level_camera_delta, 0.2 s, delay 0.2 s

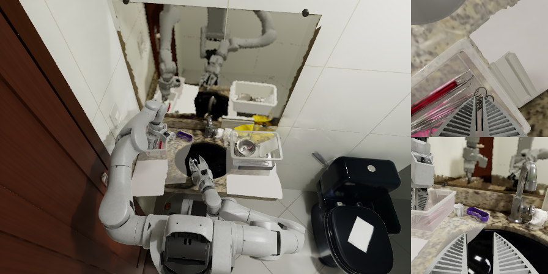R -26 1202 660, -27 37 89, 96 0 29, 41. L -291 1274 760, -23 96 -15, -51 -25 -82, 8. Camera 1303, 2 83 56, 100 -2 0

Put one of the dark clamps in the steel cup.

R500500500500500500499 L498505499500501501492
